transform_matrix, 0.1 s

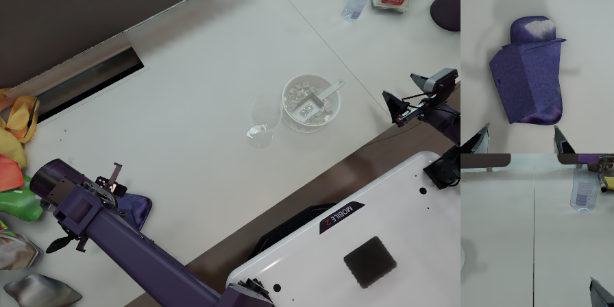R 238 -291 113, 97 4 -25, 3 -100 -5, 92. L 337 471 152, 25 20 -95, 63 -78 0, 44. Camera 135 279 799, 24 -15 -96, -51 -86 0
right matrix: 0.254 0.029 0.967 0.238 -0.037 -0.999 0.039 -0.291 0.966 -0.045 -0.253 0.113; gripper: 0.092
left matrix: 0.736 0.631 0.245 0.337 0.599 -0.776 0.198 0.471 0.315 0.001 -0.949 0.152; gripper: 0.044

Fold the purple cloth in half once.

left matrix: 0.736 0.626 0.257 0.337 0.593 -0.780 0.202 0.471 0.327 0.004 -0.945 0.157; gripper: 0.045
